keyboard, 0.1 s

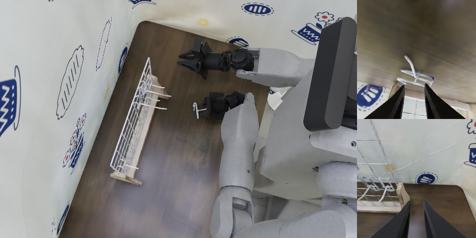R 6 1160 505, -90 38 20, 23 4 97, 20. L 89 1388 400, -58 81 9, 7 16 -98, 29. Camera 1431, 0 97 25, 100 0 0

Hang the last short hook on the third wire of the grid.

L> f2 w2
